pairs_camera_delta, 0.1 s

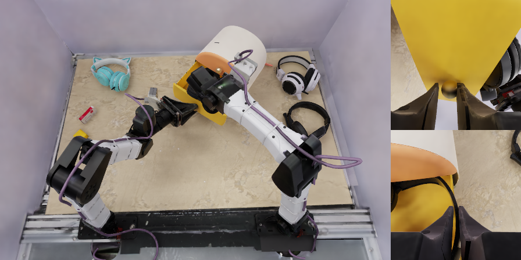R 140 -121 801, 57 -40 72, 76 59 -28, 7. L -9 -81 853, 71 -58 41, 7 -51 -85, 22. Camera 898, -1 -40 -92

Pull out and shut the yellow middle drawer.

R: position x=-11 y=-6 z=+18 rotation rx=+0.2 ry=+0.2 rz=-0.8 grip=-7 | L: position x=+1 y=-2 z=-5 rotation rx=+1.6 ry=+0.6 rz=+0.3 grip=-22
